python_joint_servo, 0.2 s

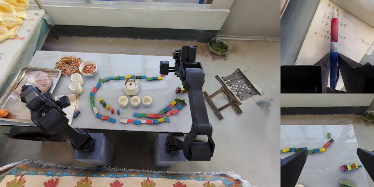R joints 1 69 73 -44 1 1, 349 -227 272, 76 0 -65, 0 -100 0, 86. L joints 52 91 55 -52 7 23, 182 429 37, 13 -4 -99, 47 -88 10, 11. Camera -149 -39 845, 50 -1 -87, 2 -100 2
right.servo_j([0.019, 1.205, 1.277, -0.772, 0.013, 0.015])
right.gripper.move(0.086)
left.servo_j([0.907, 1.587, 0.968, -0.907, 0.128, 0.407])
left.gripper.move(0.011)

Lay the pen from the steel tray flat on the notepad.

left.servo_j([0.907, 1.609, 0.941, -0.862, 0.128, 0.408])
left.gripper.move(0.000)
